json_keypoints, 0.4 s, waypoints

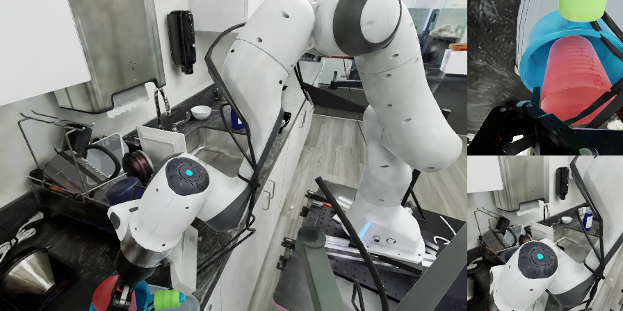R 442 540 229, 42 28 -86, -55 83 0, 76. Camera 94 670 741, 42 -74 -53, -87 -49 0
{"arm": {"points": [391.5, 506.4, 332.2, 469.0, 500.0, 228.9, 415.9, 580.3, 229.0]}}

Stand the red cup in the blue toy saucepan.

{"arm": {"points": [391.2, 503.9, 332.7, 457.2, 513.9, 229.1, 426.2, 561.1, 229.3]}}
